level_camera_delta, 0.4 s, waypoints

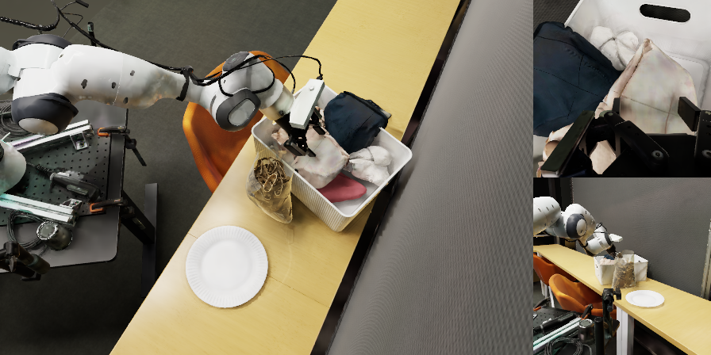R 145 895 555, 63 75 -19, -40 12 -91, 71. Camera 1059, 0 89 45, 100 0 0

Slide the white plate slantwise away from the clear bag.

R460404496502504502517
